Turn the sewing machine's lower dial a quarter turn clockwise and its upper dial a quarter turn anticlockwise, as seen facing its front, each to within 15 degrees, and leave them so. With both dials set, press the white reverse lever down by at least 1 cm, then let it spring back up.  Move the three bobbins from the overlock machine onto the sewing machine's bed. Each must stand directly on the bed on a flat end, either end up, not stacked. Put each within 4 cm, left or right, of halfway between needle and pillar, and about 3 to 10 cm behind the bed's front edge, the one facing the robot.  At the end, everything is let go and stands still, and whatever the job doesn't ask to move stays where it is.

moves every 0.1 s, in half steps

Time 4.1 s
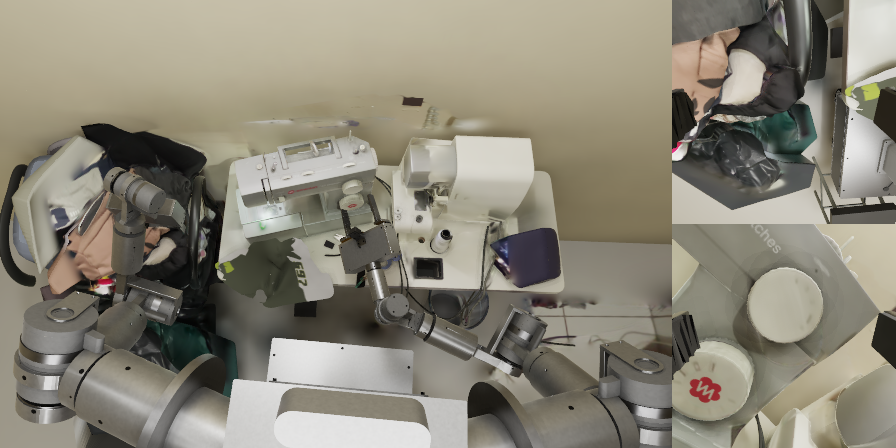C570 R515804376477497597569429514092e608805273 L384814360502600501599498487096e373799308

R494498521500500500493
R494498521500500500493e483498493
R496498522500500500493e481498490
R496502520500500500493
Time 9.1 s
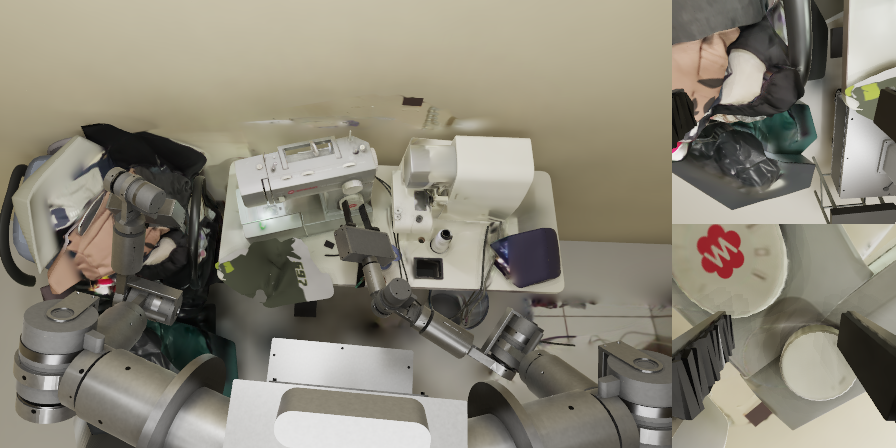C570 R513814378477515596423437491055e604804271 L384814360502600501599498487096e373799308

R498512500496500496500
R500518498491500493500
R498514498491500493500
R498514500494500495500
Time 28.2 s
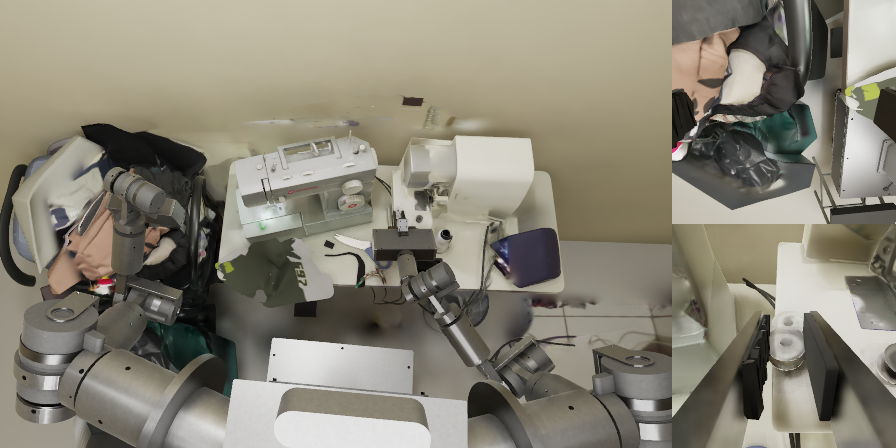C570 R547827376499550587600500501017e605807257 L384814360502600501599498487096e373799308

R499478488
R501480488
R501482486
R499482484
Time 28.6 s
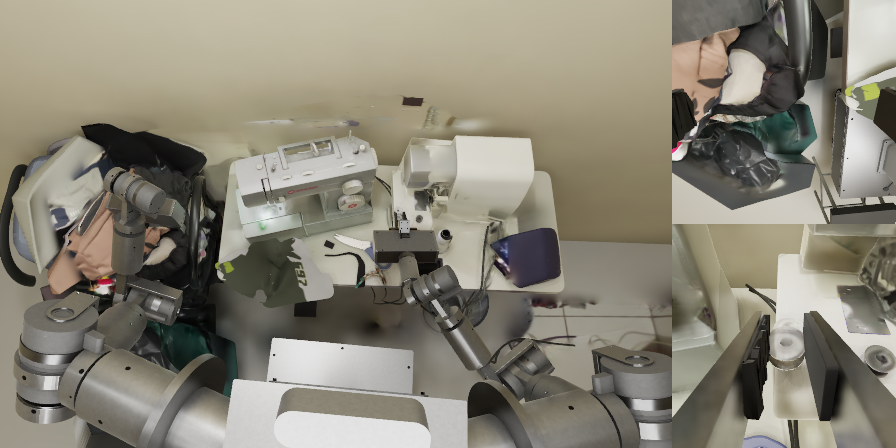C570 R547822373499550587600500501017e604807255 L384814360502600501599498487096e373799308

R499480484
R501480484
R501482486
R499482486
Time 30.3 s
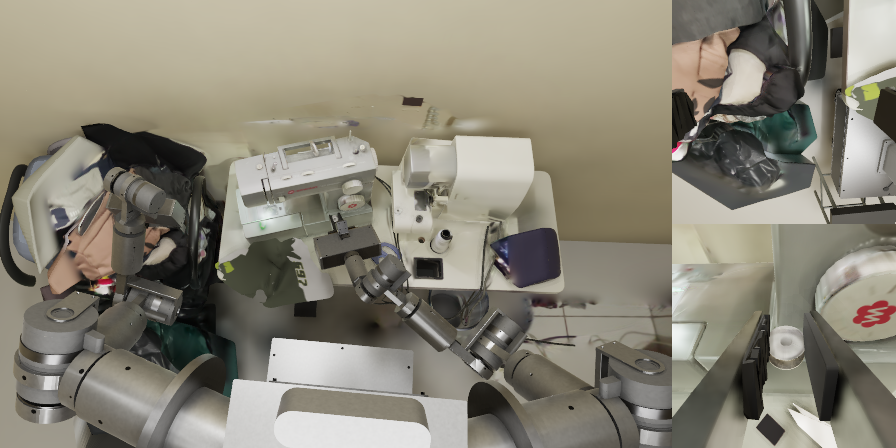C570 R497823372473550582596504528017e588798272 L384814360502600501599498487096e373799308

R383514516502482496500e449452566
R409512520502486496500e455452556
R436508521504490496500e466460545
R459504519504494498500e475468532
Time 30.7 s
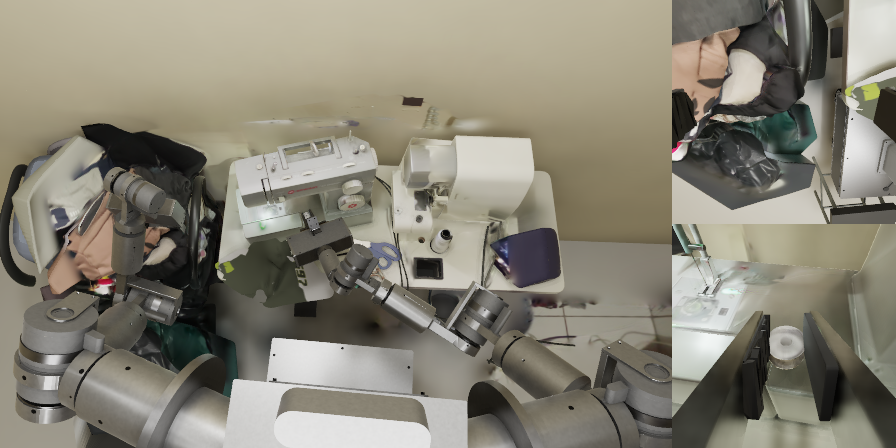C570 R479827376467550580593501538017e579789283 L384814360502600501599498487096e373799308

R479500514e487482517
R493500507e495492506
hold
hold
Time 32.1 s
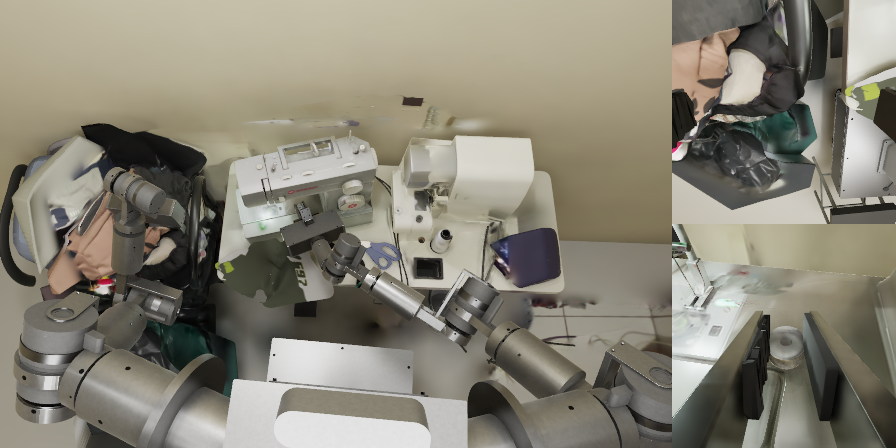C570 R474832385467550580592501538017e571780289 L384814360502600501599498487096e373799308

R491510517
R491512517
R491512517
R493510517
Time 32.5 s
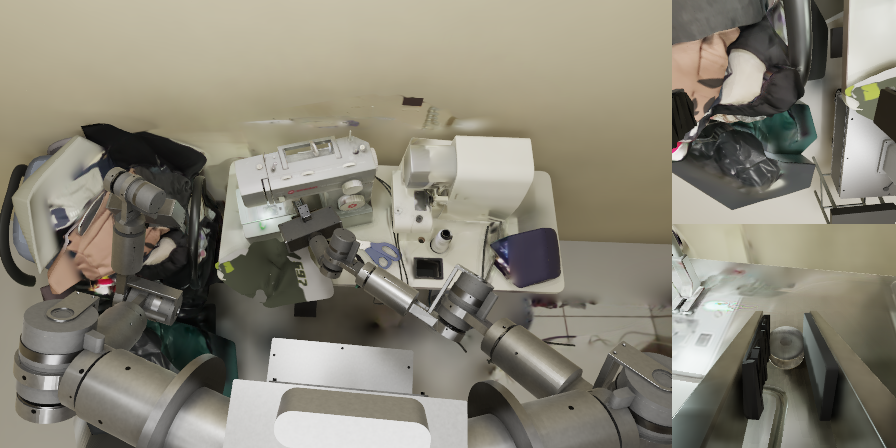C570 R472835388467550580592501538017e567776290 L384814360502600501599498487096e373799308

R495508510
R498506504
R500506502
R500504500
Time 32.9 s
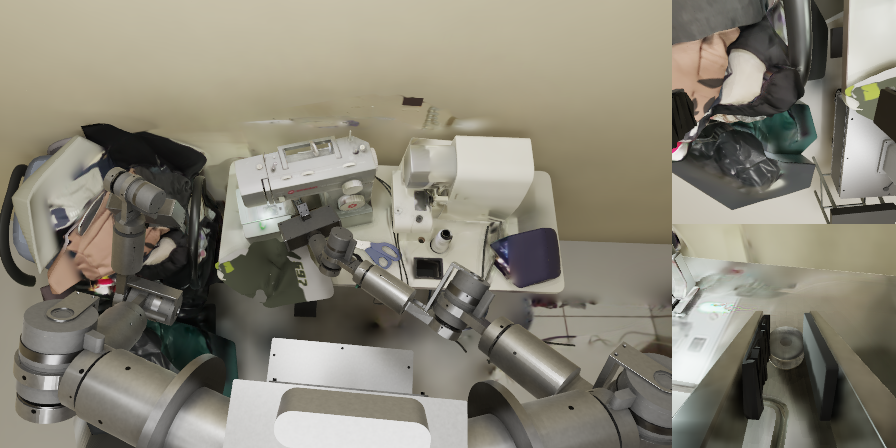C570 R472836390466549580592500538017e565773290 L384814360502600501599498487096e373799308

hold
hold
R500502500500498498514
R500502500500498498509
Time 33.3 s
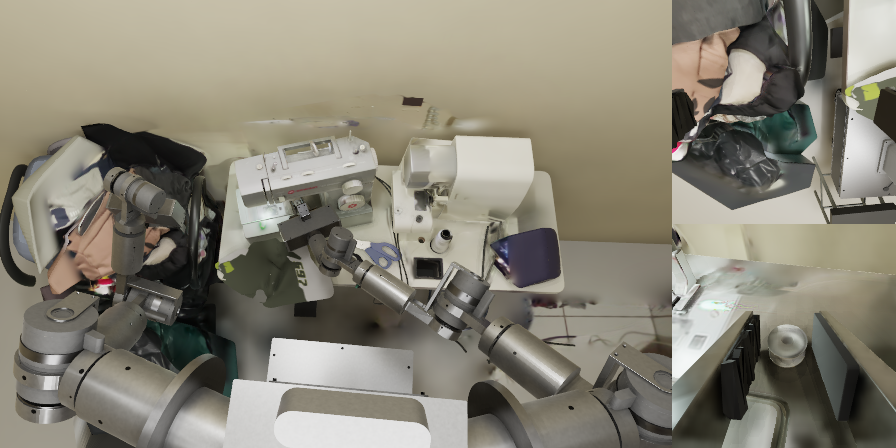C570 R472836389466550580592500539027e565773290 L384814360502600501599498487096e373799308

hold
hold
hold
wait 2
R501494494
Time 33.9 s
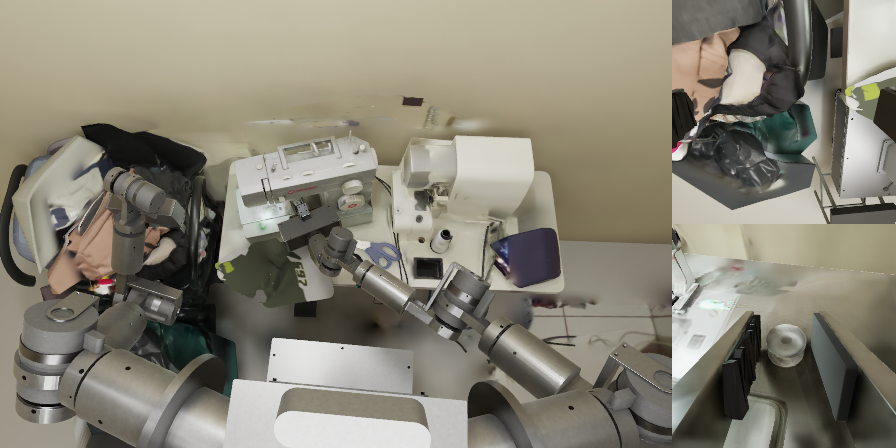C570 R472835389466550580592500539027e565774290 L384814360502600501599498487096e373799308

R505490488
R507490487
R507490487
R507488485
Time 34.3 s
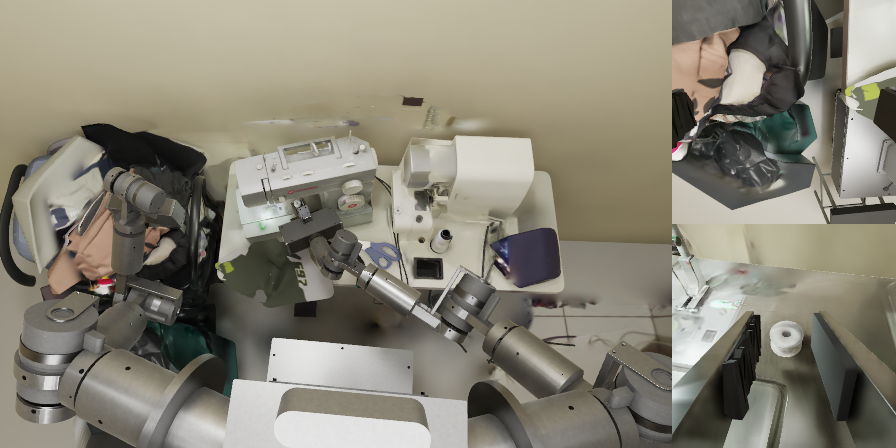C570 R473833386466550580592500539027e570778289 L384814360502600501599498487096e373799308

R509486483
R508488481
R508488481
R509486483
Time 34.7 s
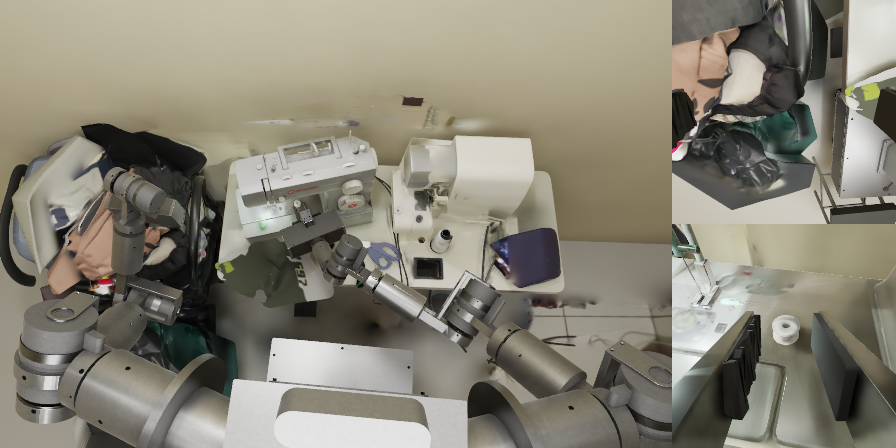C570 R475830382466550580592500539027e574783288 L384814360502600501599498487096e373799308

R509488483
R506488481
R506486481
R509486483
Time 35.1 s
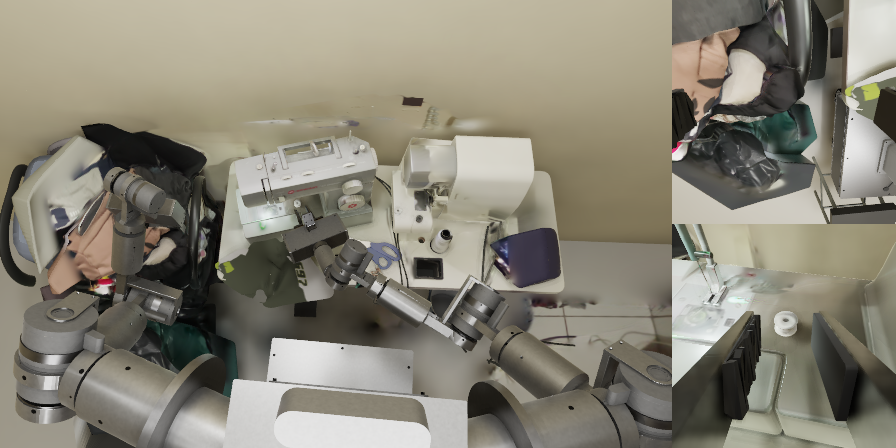C570 R476826378466550580592500539027e577786286 L384814360502600501599498487096e373799308

R509486483e516510505
R506488481e514508505
R507486483
R509486483500500500521
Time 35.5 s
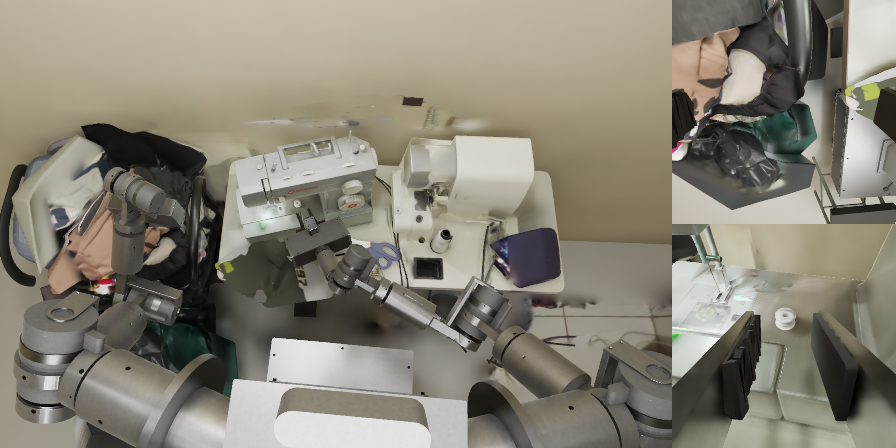C570 R478823374466550580592500539035e580788286 L384814360502600501599498487096e373799308

R509486483500500500521
R506486481
R506486481
R505494490
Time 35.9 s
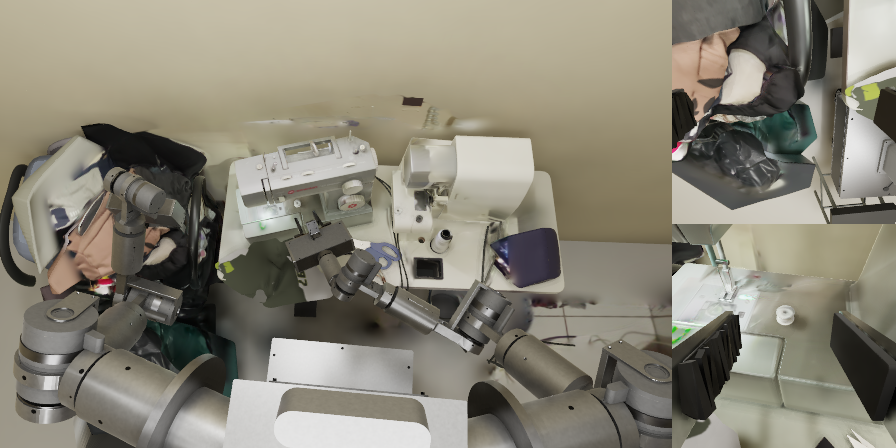C570 R479820371466550580592500539047e582790284 L384814360502600501599498487096e373799308

R502500498
hold
hold
R512502501498502500500e508506497
R547508504496506502500e531522489
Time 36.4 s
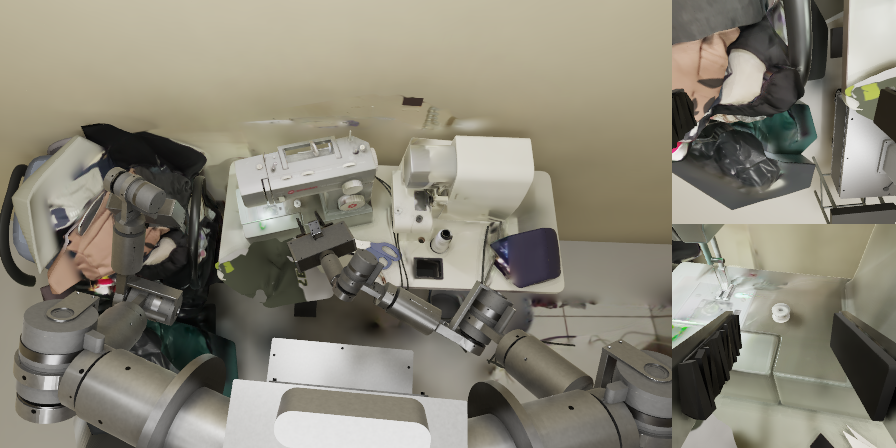C570 R482820371467550580593501538047e585792283 L384814360502600501599498487096e373799308

R591514506496510504500e562542477
R633518507496514504500e587554465
R667514508496516502500e604556453
R689506504498518500500e612552446
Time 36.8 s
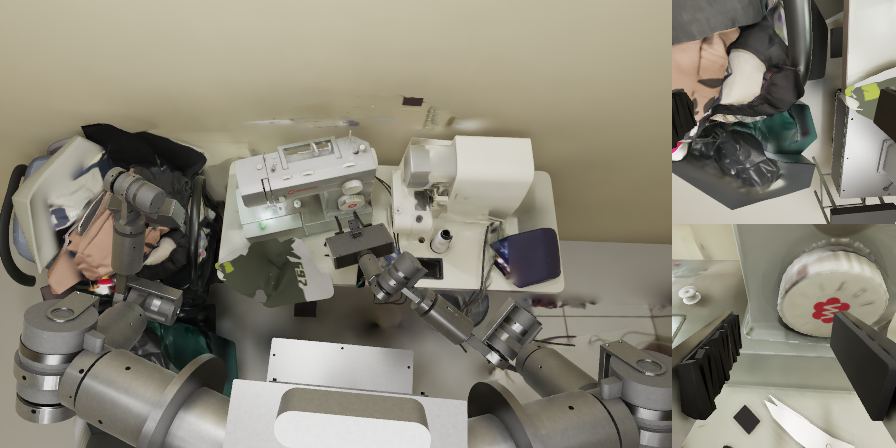C570 R513822372474551582596504528047e603802275 L384814360502600501599498487096e373799308

R692498498502518498500e612542444
R674492493503516494500e602530447
R636488491503512494500e579518457
R582490493504506498500e548510474
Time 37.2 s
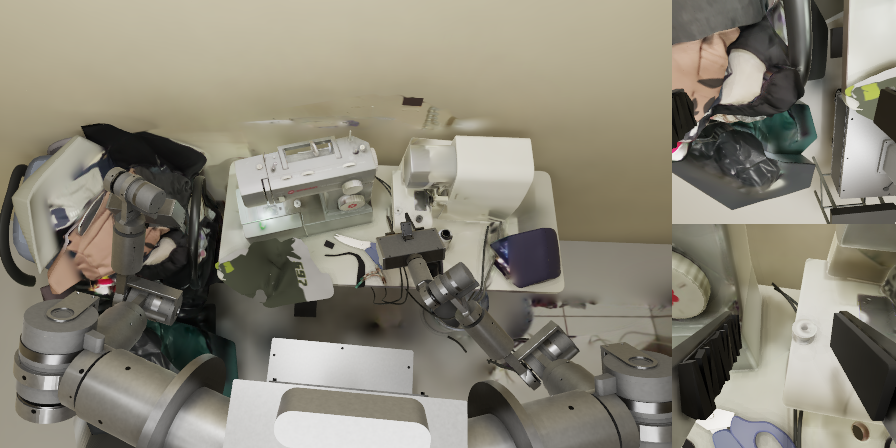C570 R546820371485550585598500518047e622808265 L384814360502600501599498487096e373799308

R530498497e519502490
R504500500
hold
hold
hold
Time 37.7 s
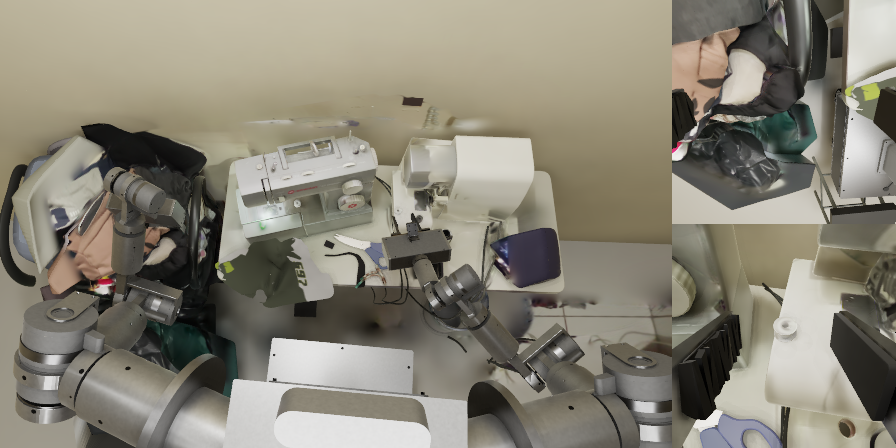C570 R549820371485549586599500517047e624809264 L384814360502600501599498487096e373799308

R499506508500500500488
R498512518500500500488
R496514522
R496514522
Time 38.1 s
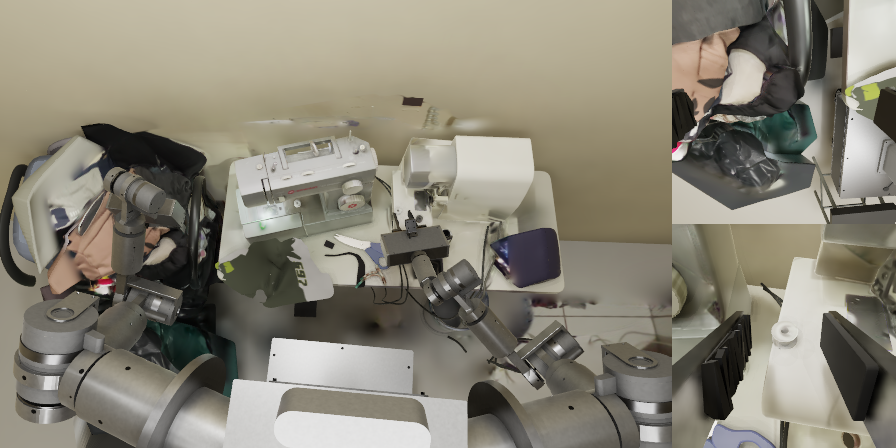C570 R548822375485549586599500517036e624808266 L384814360502600501599498487096e373799308

R496512520
R496512520
R496514520
R498514520
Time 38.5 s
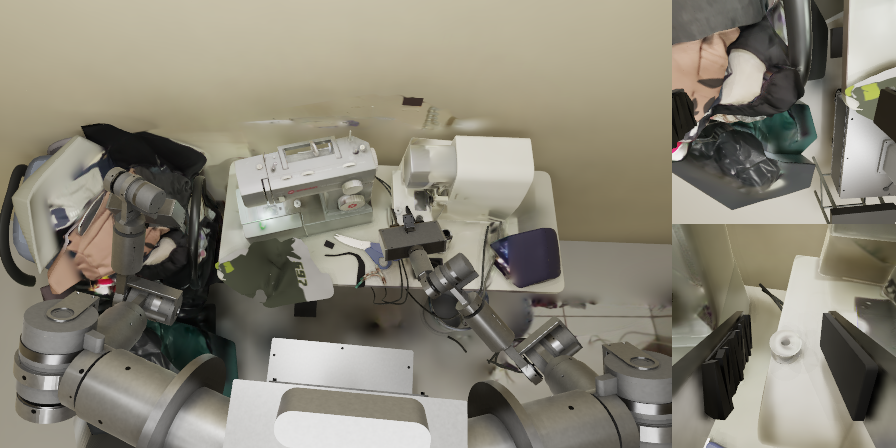C570 R547825379485549586599500517036e623808269 L384814360502600501599498487096e373799308

R498518518
R497522514
R499516506
R500510502
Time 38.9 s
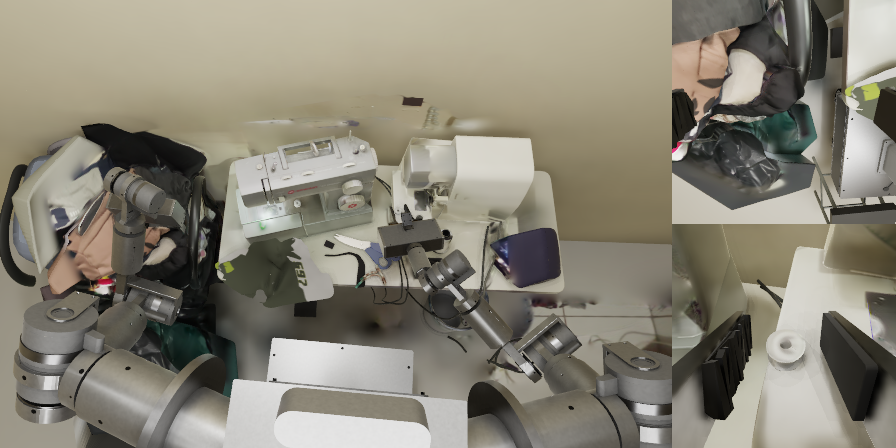C570 R547829382485549586599500517036e623807270 L384814360502600501599498487096e373799308

R500506502
hold
R500500500500500500477
R500500500500500500477
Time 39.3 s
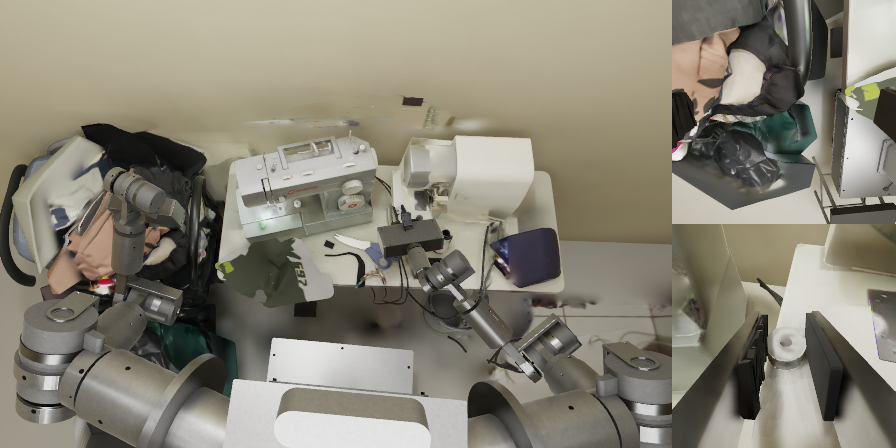C570 R547830382485550586599500517018e623807270 L384814360502600501599498487096e373799308

R500500500500500500494
hold
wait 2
R500490498498500500506
R500478496
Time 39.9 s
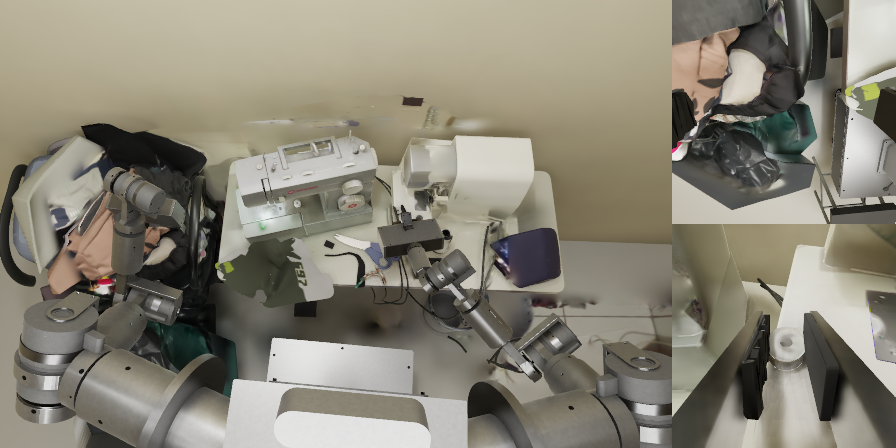C570 R547828381485550585599500517017e623807270 L384814360502600501599498487096e373799308

R501476494
R501478490
R501480488
R503482486
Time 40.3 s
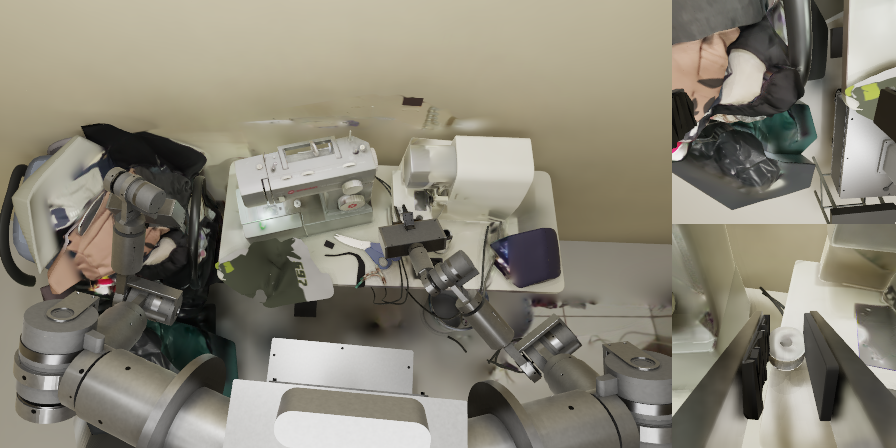C570 R547823379485550585599500517017e622807270 L384814360502600501599498487096e373799308

R503482486
R503482486
R503482484
R503482484
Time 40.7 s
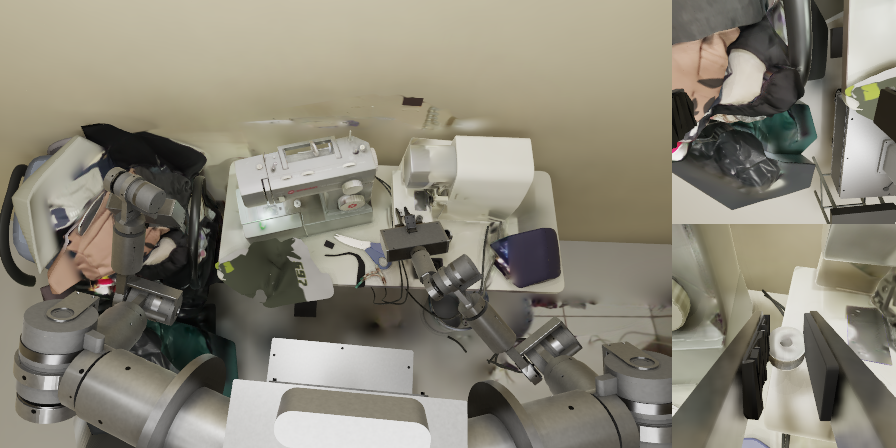C570 R548819376485550585599500517017e623808269 L384814360502600501599498487096e373799308

R503482486
R503480486
R501490492
hold
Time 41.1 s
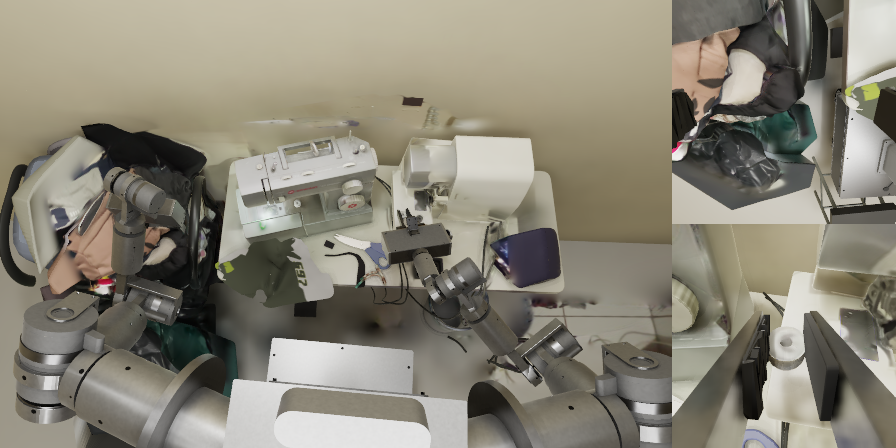C570 R548816373485550585599500517017e622808268 L384814360502600501599498487096e373799308

hold
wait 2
R486502501e492498503
R450512502498496502500e475496512
R404520502496490504500e454490526
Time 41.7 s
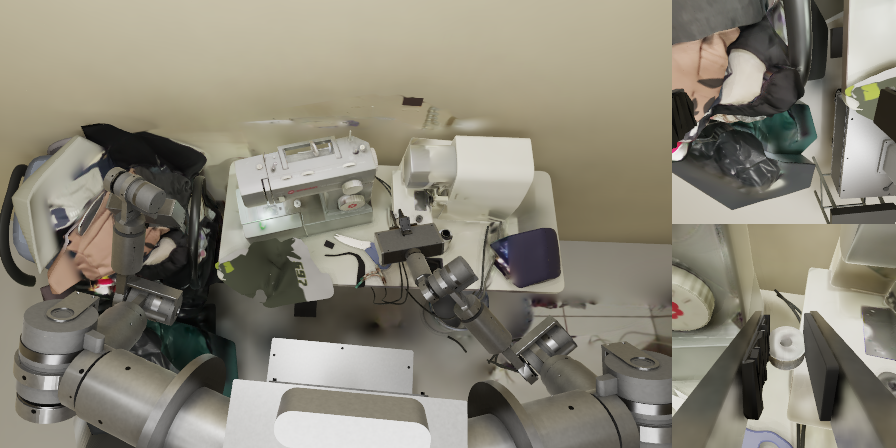C570 R540818374483551584598501519017e618807270 L384814360502600501599498487096e373799308

R368526501497486506500e437482537
R343526497497482506500e423474545
R333524492496480502500e414464549
R333518490498482500500e410456552
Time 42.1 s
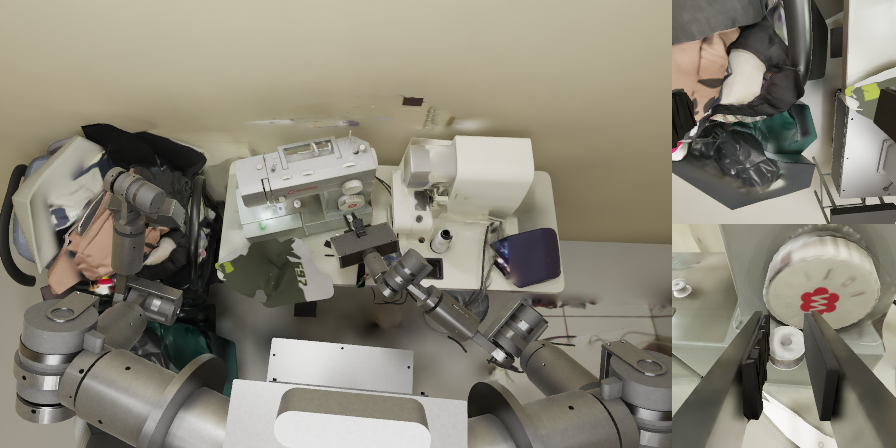C570 R506825373470553579594505532017e602800280 L384814360502600501599498487096e373799308

R345512489502482500500e412450548
R363506494504484498500e419450541
R389504497506488496500e427450534
R414498501508490497500e440456525
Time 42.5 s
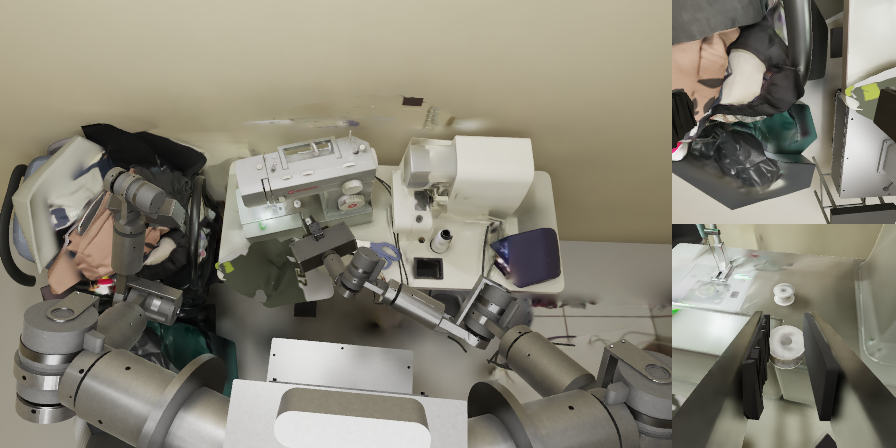C570 R478827371462551577590502543017e585790288 L384814360502600501599498487096e373799308

R440496503506492498500e457466518
R468496503e475478510
R490496503e490492505
hold
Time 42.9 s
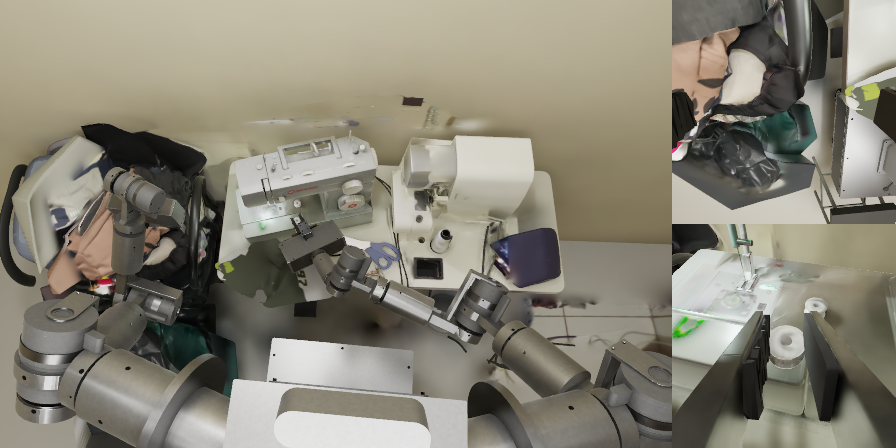C570 R472827372461550577589500545017e580786290 L384814360502600501599498487096e373799308

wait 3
R495506506
R491510515
R491510517
R491510517e478496482
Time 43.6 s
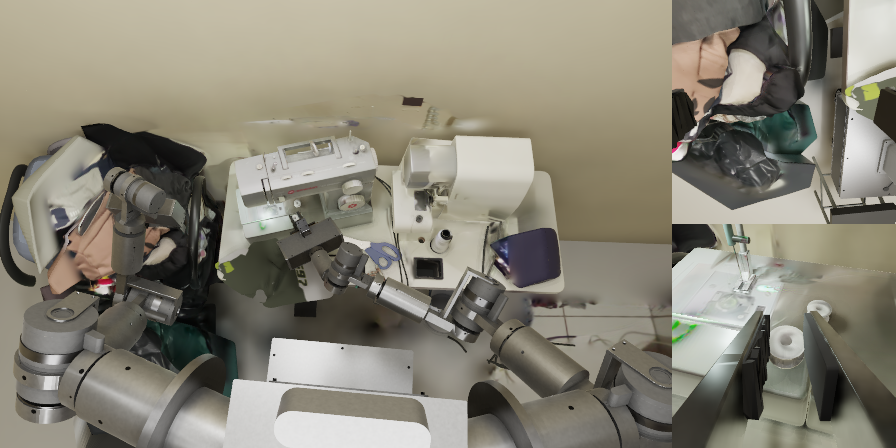C570 R471829375461550577589500545017e577784290 L384814360502600501599498487096e373799308

R491510517e476494480
R491516513
R491512517
R491510517
